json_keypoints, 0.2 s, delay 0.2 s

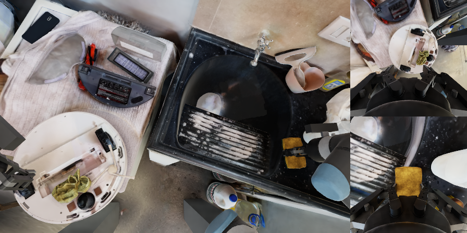R 351 -511 211, 0 0 -100, 5 -100 0, 58. L 333 305 435, -1 1 -100, -67 -74 0, 85. Camera 311 17 935, 23 -12 -97, -3 -99 12
{"right": {"points": [351.0, -511.3, 330.9, 349.5, -472.4, 210.9, 353.1, -549.9, 210.8]}, "left": {"points": [333.8, 304.5, 555.3, 297.8, 266.5, 435.2, 368.4, 344.1, 435.3]}}

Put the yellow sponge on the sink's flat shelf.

{"right": {"points": [288.7, -536.4, 316.8, 294.0, -518.0, 196.9, 284.0, -554.3, 196.8]}, "left": {"points": [333.8, 304.5, 555.2, 297.8, 266.5, 435.2, 368.4, 344.1, 435.3]}}
